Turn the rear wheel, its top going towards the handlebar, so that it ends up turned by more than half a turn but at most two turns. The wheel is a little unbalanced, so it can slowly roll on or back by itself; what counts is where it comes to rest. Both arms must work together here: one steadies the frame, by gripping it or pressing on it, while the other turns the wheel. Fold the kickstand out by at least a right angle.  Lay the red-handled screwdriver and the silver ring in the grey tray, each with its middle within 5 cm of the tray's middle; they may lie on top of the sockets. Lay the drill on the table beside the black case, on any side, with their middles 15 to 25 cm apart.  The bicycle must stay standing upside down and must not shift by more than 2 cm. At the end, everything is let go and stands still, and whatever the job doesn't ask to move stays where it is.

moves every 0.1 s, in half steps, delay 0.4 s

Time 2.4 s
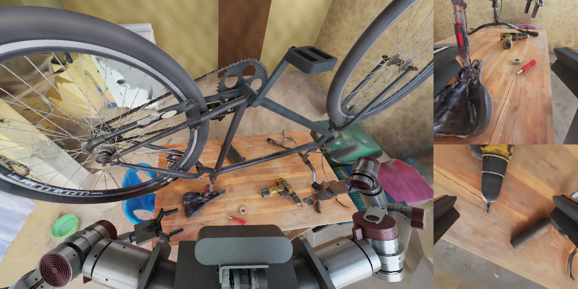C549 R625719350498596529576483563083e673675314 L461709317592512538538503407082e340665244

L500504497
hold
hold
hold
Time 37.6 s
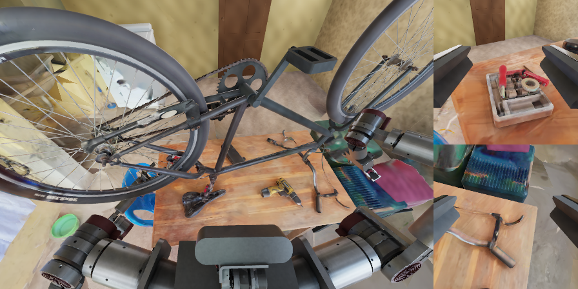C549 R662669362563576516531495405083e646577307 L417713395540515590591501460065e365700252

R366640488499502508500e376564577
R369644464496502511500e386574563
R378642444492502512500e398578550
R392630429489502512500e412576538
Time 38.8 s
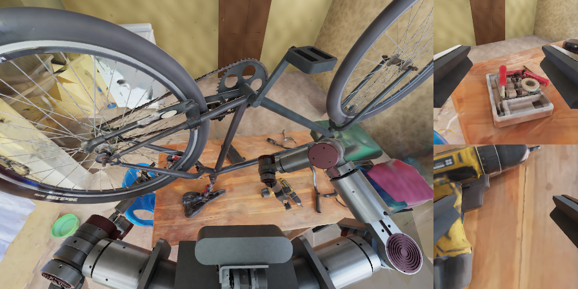C549 R598733350550586511520501402083e591605339 L417713395540515590591501460065e365700252

hold
R495502512
R493506522
R492506525
R492506525
R492506525498502501500
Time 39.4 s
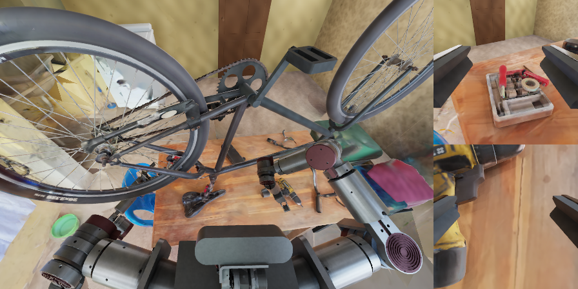C549 R596734349549586511520501402083e589606339 L417713395540515590591501460065e365700252

R492506525
R492506525
R492508525
R494510524
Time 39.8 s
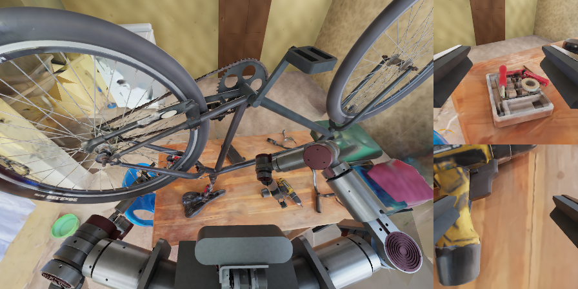C549 R594736355549587511520501402083e589609340 L417713395540515590591501460065e365700252

R494510524
R492508525
R492508525
R494508524
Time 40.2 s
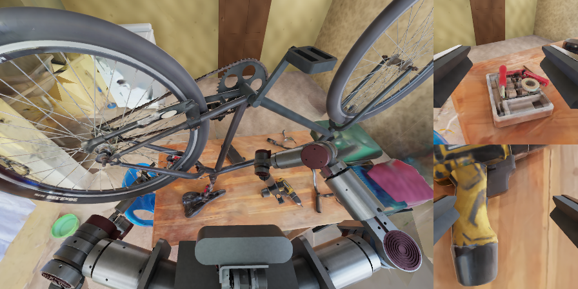C549 R593737360548587510520501402083e590611341 L417713395540515590591501460065e365700252

R503516513
R511522504
R511520501
R510518502
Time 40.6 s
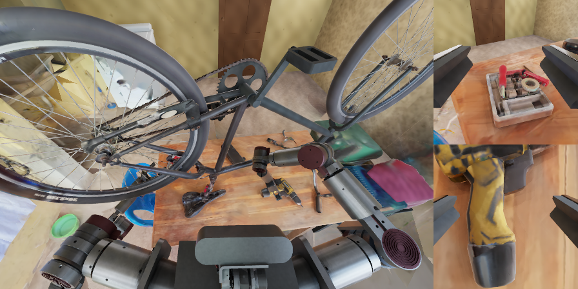C549 R591738365548587510519500402083e589615343 L417713395540515590591501460065e365700252

R510516502e511522509
R508516501e512520511
R508514501
R507512502
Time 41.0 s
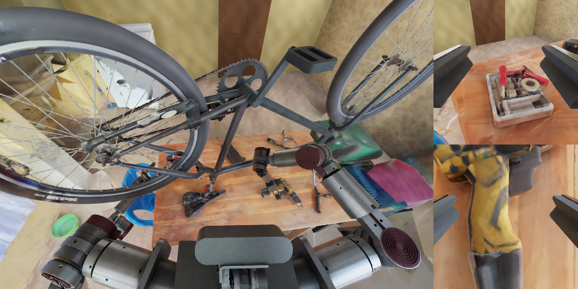C549 R593742366549587510519500402083e590618344 L417713395540515590591501460065e365700252

R506512500
R506512500
R506508500
R506506500
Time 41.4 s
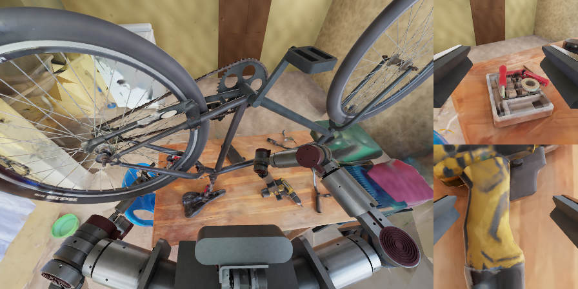C549 R595745367549587510519500402083e592621345 L417713395540515590591501460065e365700252

R504506502
R503508500
R503508500
R503506500
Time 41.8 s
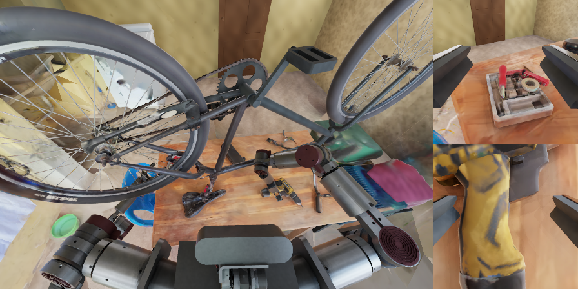C549 R596747367549587509519500402083e592622346 L417713395540515590591501460065e365700252

R503504500e508512506
R503504500e510512505
R503506500
R503504500
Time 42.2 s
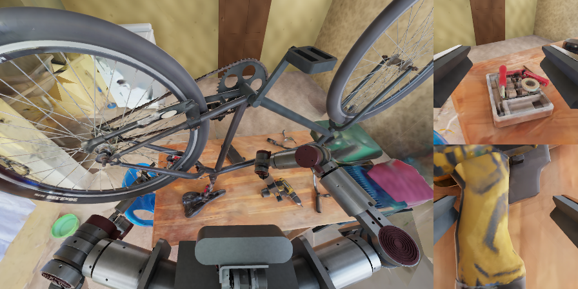C549 R596749367549587510519500402083e592623346 L417713395540515590591501460065e365700252

R503504500
R503504500
R503504500
R503506500
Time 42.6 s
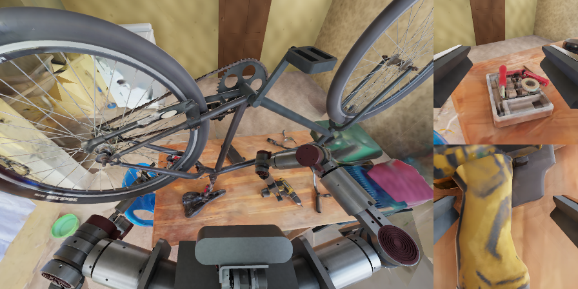C549 R597749368549587510519500402083e594624347 L417713395540515590591501460065e365700252

R503506500
R503504500
R503504500
hold
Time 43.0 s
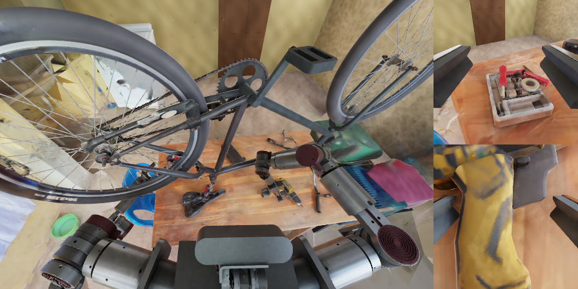C549 R597750368549587510520500402083e594625347 L417713395540515590591501460065e365700252

hold
hold
hold
hold
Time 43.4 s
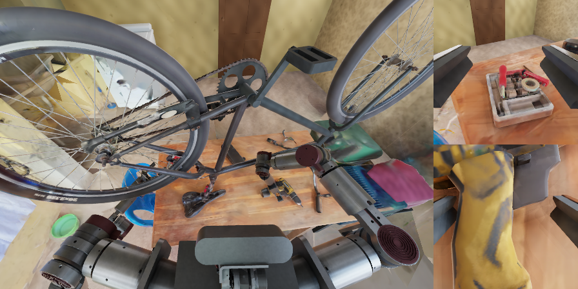C549 R598751368548587510520500402083e594625347 L417713395540515590591501460065e365700252

R504500502
R508500503
R507500502499502498476
R503500500499502498476
R502500499500500500481
R500500497500500500481
R499498498500500500481
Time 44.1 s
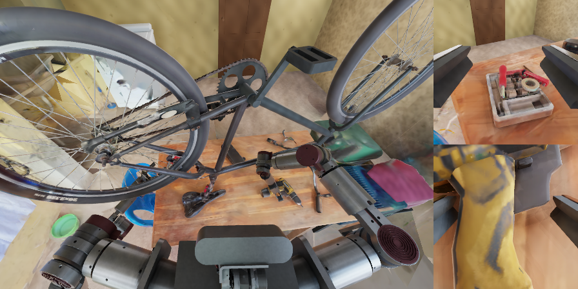C549 R598751368548587510519501402081e595626348 L417713395540515590591501460065e365700252

R500484500
R500468500
R500460500
R501460504
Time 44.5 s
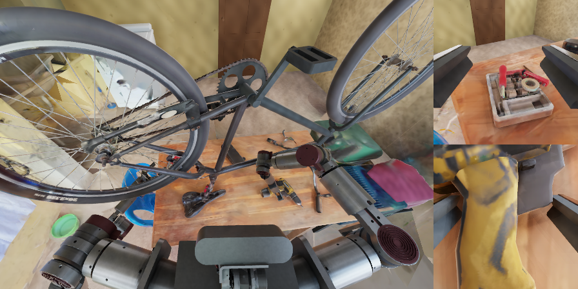C549 R599751369549587510519501402079e595625348 L417713395540515590591501460065e365700252

R498476504
R500492503
hold
hold
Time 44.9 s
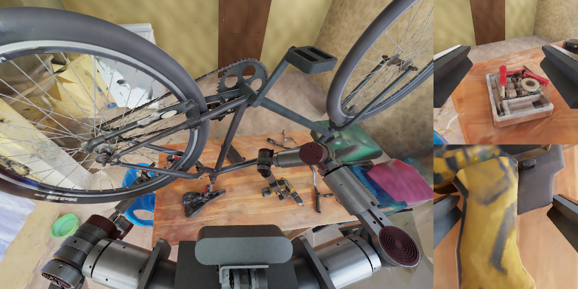C549 R599745367549587509518500402079e596621347 L417713395540515590591501460065e365700252

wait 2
R488500505500488500490
R478500511500476500490
R479498510500478500490
R479498510500478500490
R475500511500474500490
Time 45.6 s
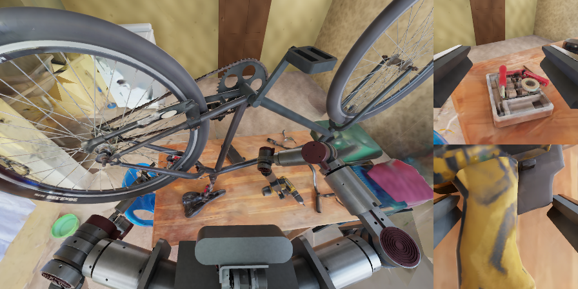C549 R598743368549587510520500402079e596619346 L417713395540515590591501460065e365700252

R479500510500480500490
R479500510500478500490
R476500512501474502490
R479498510501478502490
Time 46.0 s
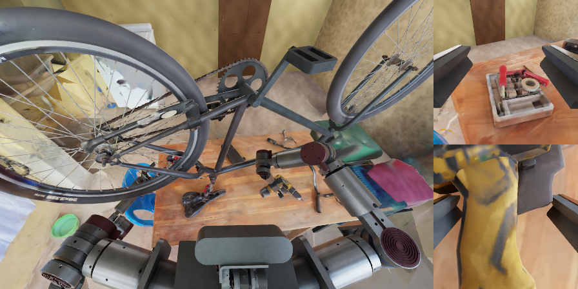C549 R594743370546587518537499407078e593618345 L417713395540515590591501460065e365700252

R479498510502478499490e504504502
R476498512502474499490e505506503
R478502508498480501490
R479500510500480500490
